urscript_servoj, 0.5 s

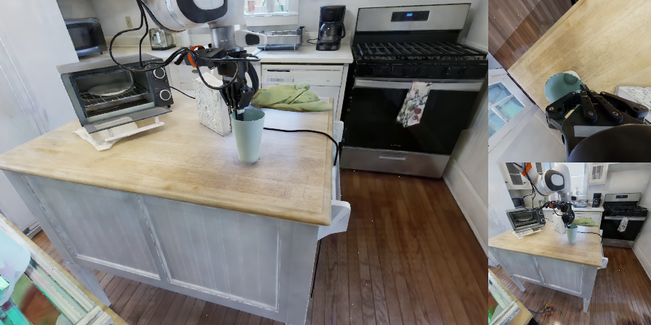R joints 6 19 -24 -115 1 132 3, 558 -198 118, -6 -11 -99, 34 93 -13, 4. Camera 25 -564 383, 70 47 -53, 53 -85 -5
servoj([0.1015, 0.3403, -0.4237, -2.0138, 0.0153, 2.2973, 0.0538])
rq_move(245)

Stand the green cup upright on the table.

servoj([0.0914, 0.3623, -0.4160, -2.0061, 0.0235, 2.3277, 0.0466])
rq_move(255)
